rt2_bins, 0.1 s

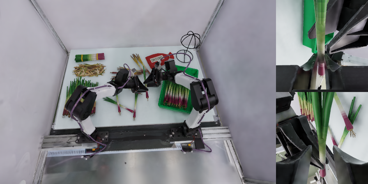R 318 -60 131, 15 89 -42, 2 -43 -90, 42. L 273 -51 129, 17 -89 -43, 2 -43 90, 13. Camera -169 13 963, 45 -1 -89, -5 -100 -1

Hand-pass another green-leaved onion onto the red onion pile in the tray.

0 128 128 128 128 128 128 141 128 128 128 128 128 128 222
